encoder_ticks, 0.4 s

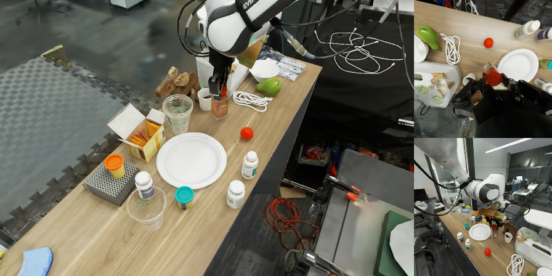R joints -21 28 6 -111 -7 139 -21, 607 -160 174, 1 -2 -100, -18 98 -2, 44. Camera 295 430 723, 34 -56 -75, -86 -52 0
1814,2367,2119,788,1969,3635,1808,44

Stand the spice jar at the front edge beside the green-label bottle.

1802,2347,2133,770,1986,3621,1797,4
